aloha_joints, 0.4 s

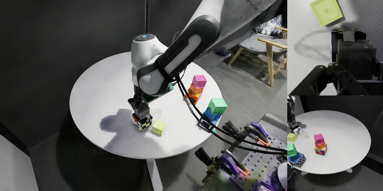R joints 14 35 5 -113 -3 148 23, 578 201 133, -1 2 -100, 3 100 2, 48. Camera 218 488 676, 55 -45 -70, -62 -78 1
[0.245, 0.620, 0.085, -1.967, -0.048, 2.583, 0.399, 0.55]

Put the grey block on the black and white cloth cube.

[0.260, 0.635, 0.069, -1.957, -0.082, 2.593, 0.392, 0.08]
